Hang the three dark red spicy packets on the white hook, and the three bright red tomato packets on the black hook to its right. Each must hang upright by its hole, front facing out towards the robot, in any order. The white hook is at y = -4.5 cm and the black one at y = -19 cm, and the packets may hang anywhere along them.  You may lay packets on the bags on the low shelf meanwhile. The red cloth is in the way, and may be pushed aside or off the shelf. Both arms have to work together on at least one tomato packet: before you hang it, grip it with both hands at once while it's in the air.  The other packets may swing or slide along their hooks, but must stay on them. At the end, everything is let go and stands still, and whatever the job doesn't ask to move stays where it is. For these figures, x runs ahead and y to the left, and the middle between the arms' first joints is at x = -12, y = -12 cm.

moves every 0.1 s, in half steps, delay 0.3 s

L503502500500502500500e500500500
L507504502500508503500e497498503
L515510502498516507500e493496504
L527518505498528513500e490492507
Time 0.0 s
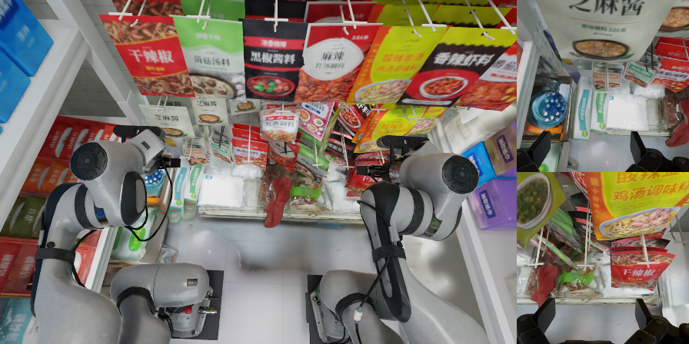C563 R593685345503588547600501493090e566640196 L425684353502588548600500496090e433642202

L541524509497540517500e485488511
L553530510496552520500e480484516
L562536514496560523500e477480519
L570540514498568524500e475476523
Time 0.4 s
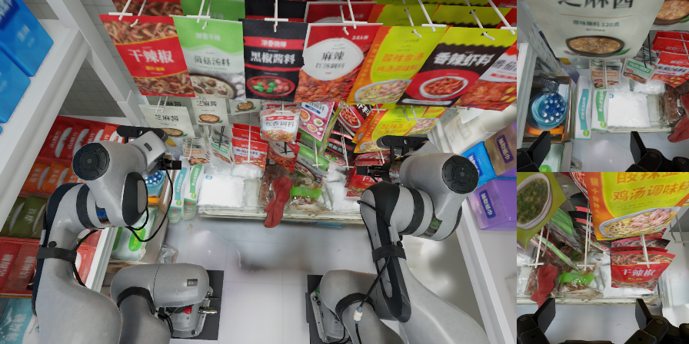C563 R593685345503588547600501493090e566640196 L427686352502588547599503489090e432641202

L577546513498574524500e474474527
L580550510498580527500e475472529
L583552507498584527500e473472530
L585554503498586527500e475472532
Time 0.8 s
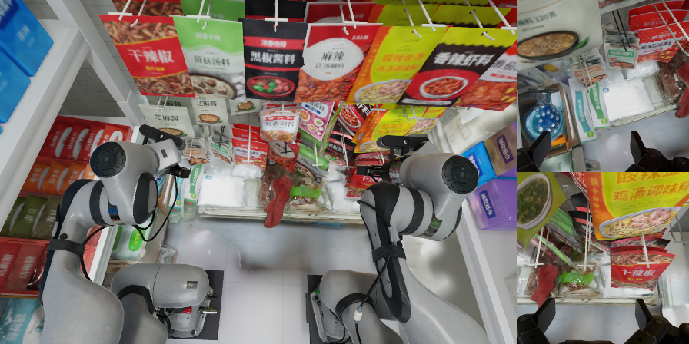C563 R593685345503588547600501493090e566640196 L434691353504590544591515461090e430640204

L586554499498588527500e475472534
L585556495498590527500e476472533
L584556490499590525500e477474535
L581554487501588524500e479476533
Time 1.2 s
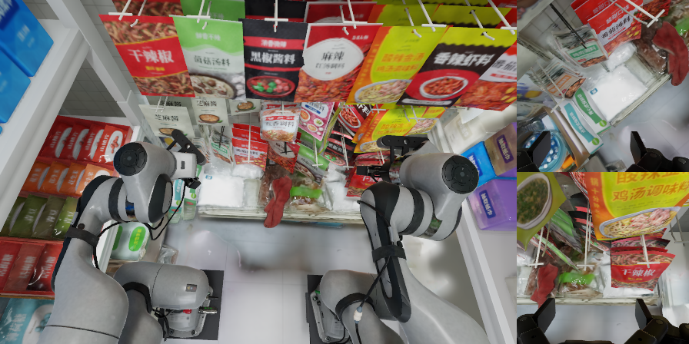C563 R593685345503588547600501493090e566640196 L444699353508592539565525428090e426637207

L577554483501586524500e480476532
L573552481501584521500e482478530
L567548481501578518500e485480531
L562544481502574517500e486480529
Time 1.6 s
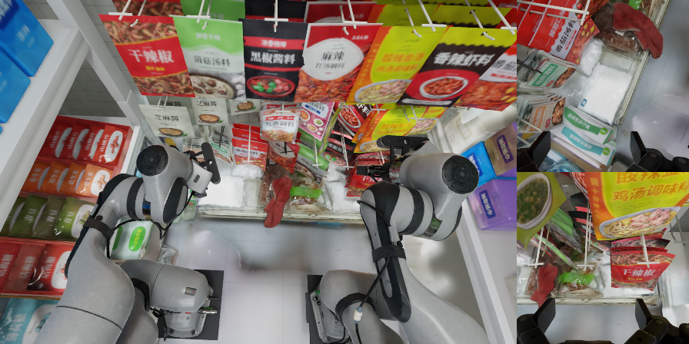C563 R593685345503588547600501493090e566640196 L455707350510594534523531408090e423633211

L554540482502566514500e489482526
L550536483501558513500e491484525
L543530485501550510500e494486522
L537522487501540507500e495488518
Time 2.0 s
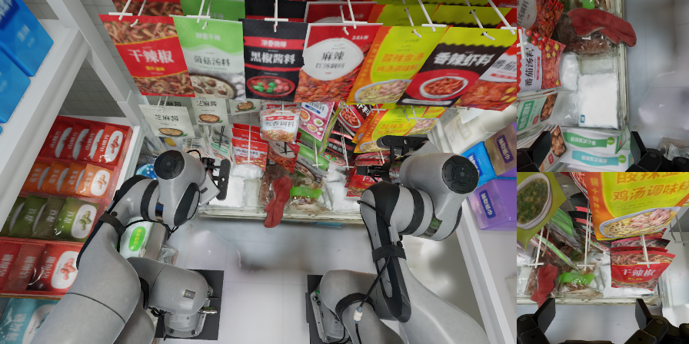C563 R593685345503588547600501493090e566640196 L462714347512595529483531406090e420631215

L530516494500528503500e497490514
L524508497500518500500e498492510
L520504501501510499500
L517502501501508499500
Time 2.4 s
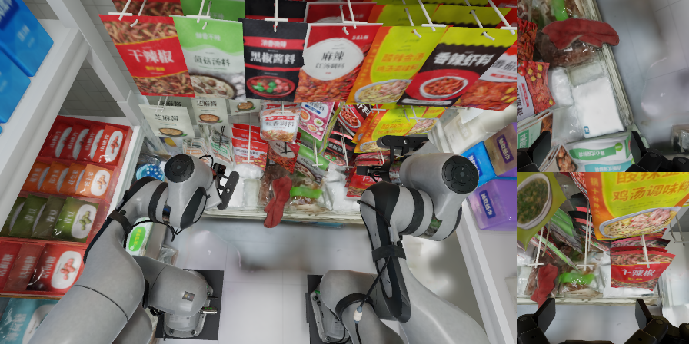C563 R593685345503588547600501493090e566640196 L467719345512596526460529413090e419630217

L517502501502506496500
L515502502502506496500
L513502502
L508502500
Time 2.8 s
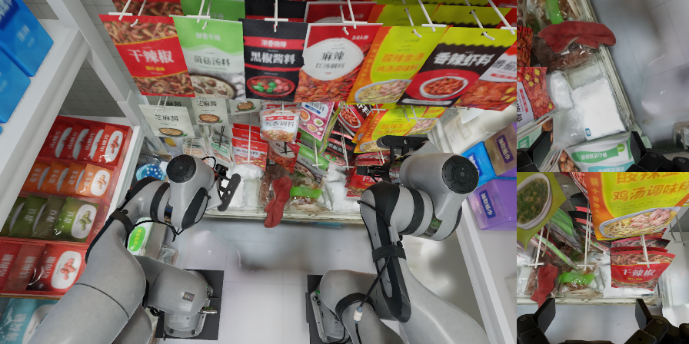C563 R593685345503588547600501493090e566640196 L468719344512596526457528414090e419629217

L506502500
hold
hold
hold
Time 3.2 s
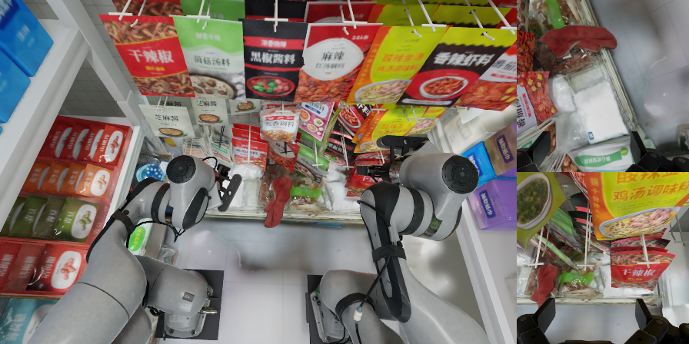C563 R593685345503588547600501493090e566640196 L469720344514596526455529416090e419629218

hold
R494522484493514498460
R486544467487530495460
R481564453480544494460
R482572443481550491476
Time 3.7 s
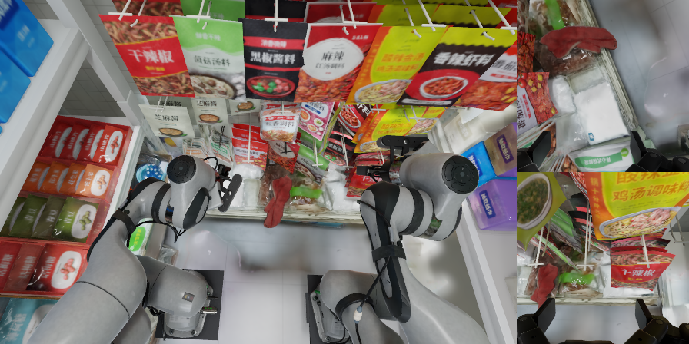C563 R593685345503588547600501493089e566640196 L469720344514596526455529416090e419629218

R490572439481554491492
R492570439480554494500
R495568442482554498500
R495568447482554501500
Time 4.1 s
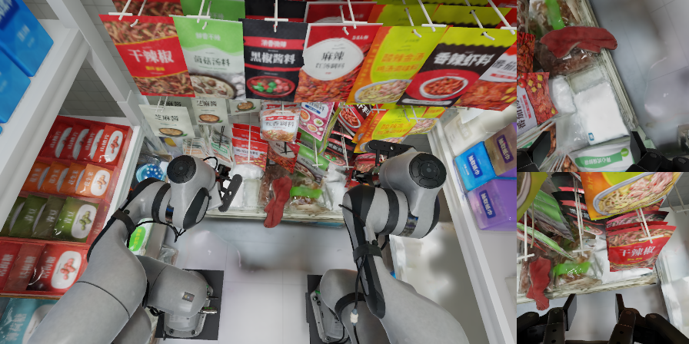C563 R588695340512593536597497475047e561640197 L469720344514596526455529416090e419629218

R495568453481554504500
R494572459480552508500
R494576464478552512500
R496580469475552515500
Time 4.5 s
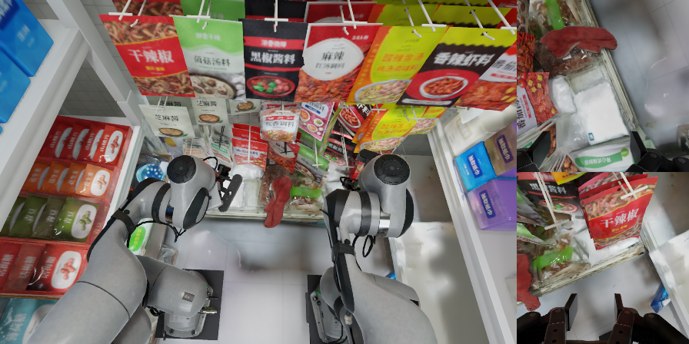C563 R587706332522595521587490452046e554640199 L469720344514596526455529416090e419629218

R495584472474552516500
R495588474474552519500
R494590476474552522500
R495592477475550523500
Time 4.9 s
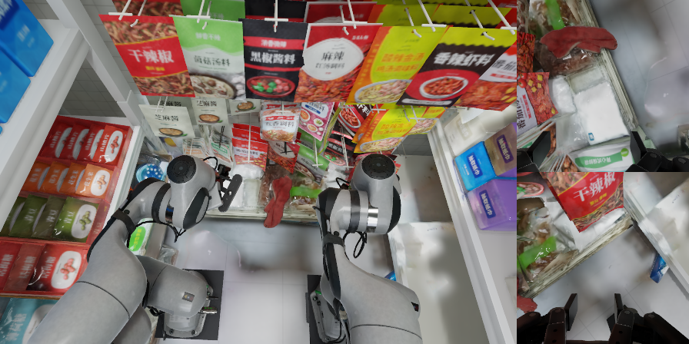C563 R586717326522597506573488433046e549637204 L469720344514596526455529416090e419629218

R495594480476550525500
R494596484478550526500
R493600487479548528500
R493602487481548529500
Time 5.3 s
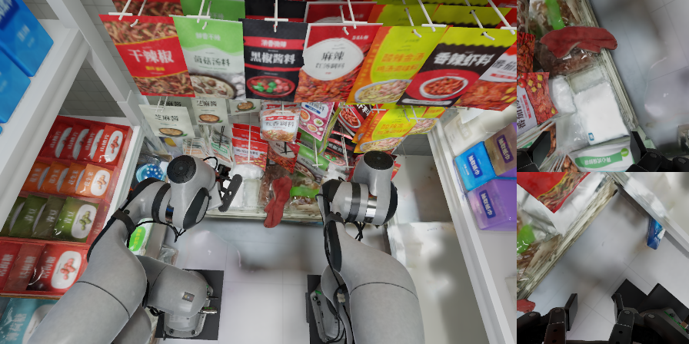C563 R586730321512599489556484419046e549628217 L469720344514596526455529416090e419629218

R492602488482548533500
R490602490483548535500
R489602494484550536500
R487602495486550538500
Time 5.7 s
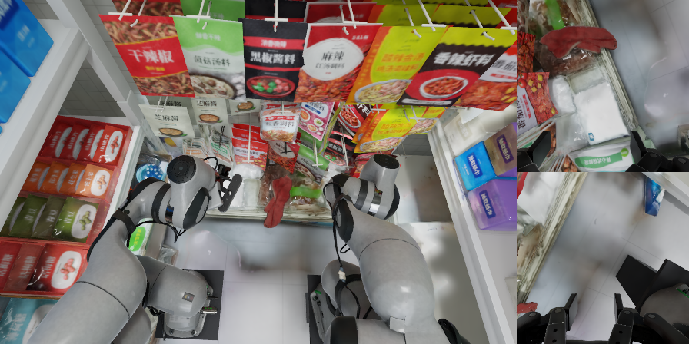C563 R585744317497597478540481410046e553620234 L469720344514596526455529416090e419629218

R482600498487548539500
R480598502487546539500
R476596509491544541500
R474594513494542541500
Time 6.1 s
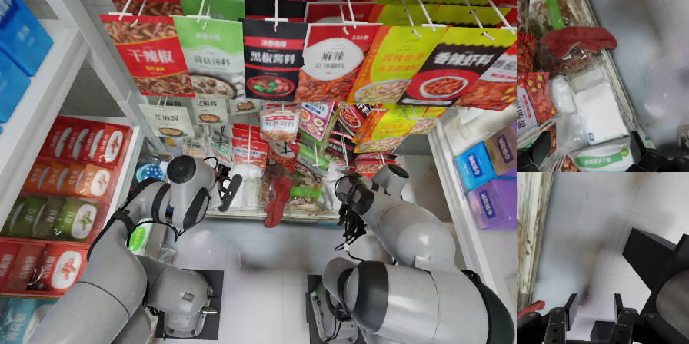C563 R584759315475593474522479405046e564614253 L469720344514596526455529416090e419629218

R468594516496542542500
R467594517498540542500
R461592520500540541500
R457592524501542540500
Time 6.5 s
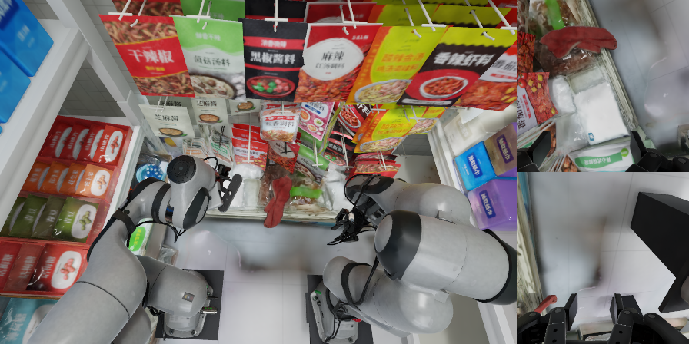C563 R579772314453585477505477403046e580615272 L469720344514596526455529416090e419629218

R449588528503542538500
R445584532504540537500
R458564528503530527500
R451558532505530526500
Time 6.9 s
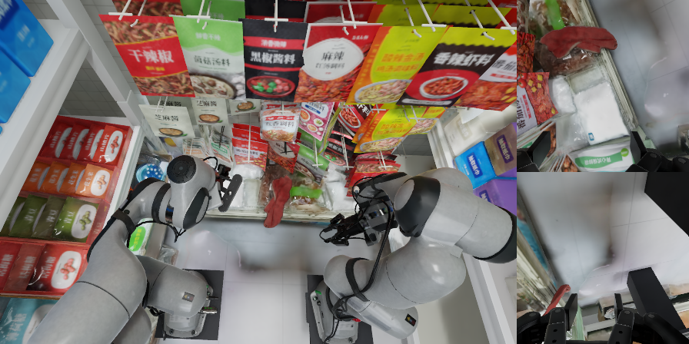C563 R572784316433573489490476404046e595623289 L469720344514596526455529416090e419629218

R443554539506532524500
R448542535508528520500
R441542536506528521500
R435540541508532523500
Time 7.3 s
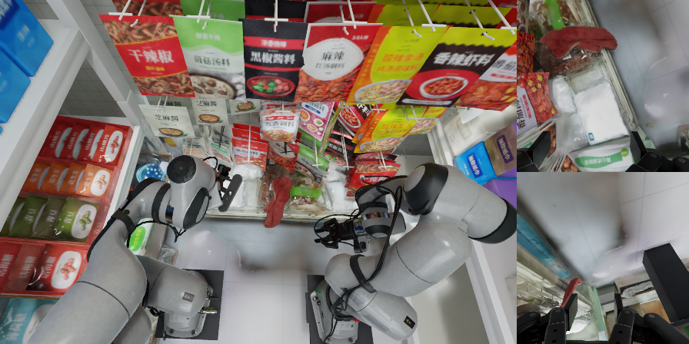C563 R564794319422562502477474406046e609635300 L469720344514596526455529416090e419629218

R435536541506530521500
R428534545508532523500
R425532548508532523500e567602517
R425528551508532523500
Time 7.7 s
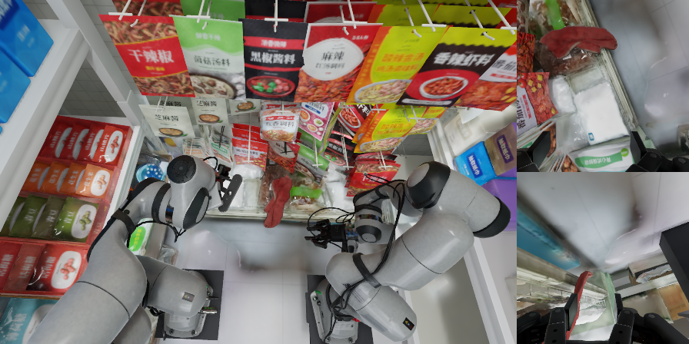C563 R555800323417554514467473410046e617646306 L469720344514596526455529416090e419629218

R443520542506524519500
R453516538506522516500
R462512535507522513500
R465506535505520512500
